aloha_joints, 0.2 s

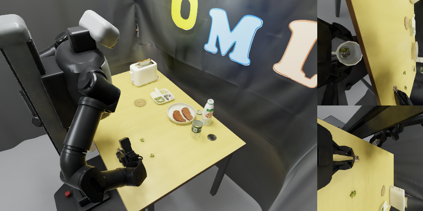R joints 47 -36 3 -103 11 -29 58, 58 -125 11, -3 84 -55, 100 3 0, 11. L joints 60 20 -28 -78 -4 -33 22, -62 132 -85, 66 -24 -71, -34 -94 1, 80. Camera -121 -832 962, 41 64 -65, 85 -53 0
[1.051, 0.357, -0.485, -1.365, -0.074, -0.567, 0.379, 0.86, 0.815, -0.620, 0.051, -1.803, 0.199, -0.508, 1.005, 0.12]

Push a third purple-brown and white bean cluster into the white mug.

[1.051, 0.357, -0.485, -1.365, -0.074, -0.567, 0.379, 0.42, 0.783, -0.610, 0.087, -1.832, 0.226, -0.466, 1.025, 0.12]
